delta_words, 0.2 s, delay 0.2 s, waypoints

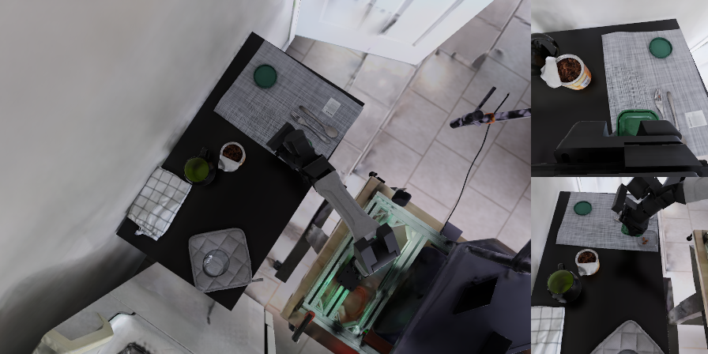R 88 1097 134, -37 85 38, 69 -3 73, 12. Camera 1190, 0 100 5, 100 0 0

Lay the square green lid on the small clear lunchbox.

R right 40 up 5 near 42 tipaway 1 ccw 11 tipright 1 close 12
